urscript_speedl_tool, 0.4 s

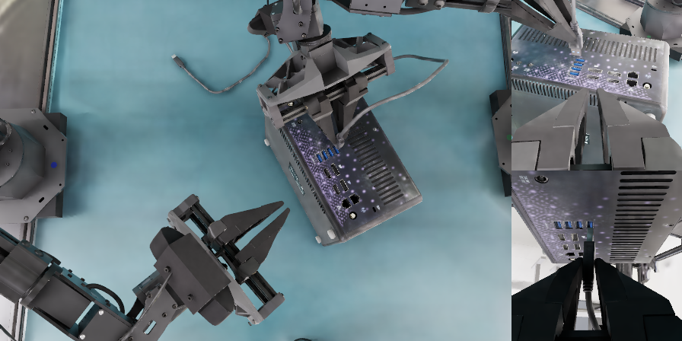R 83 541 158, 27 78 -56, 89 1 45, 7. L 9 520 57, 73 25 64, 66 -1 -75, 5. Camera 793, -3 98 20, 100 3 0

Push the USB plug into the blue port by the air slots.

speedl(in_tool([0.002, 0.001, 0.008, 0.00, 0.00, 0.00]), a=5) # right
rq_move(255) # right
speedl(in_tool([0.000, 0.000, 0.000, 0.00, 0.00, 0.00]), a=5) # left
rq_move(235) # left
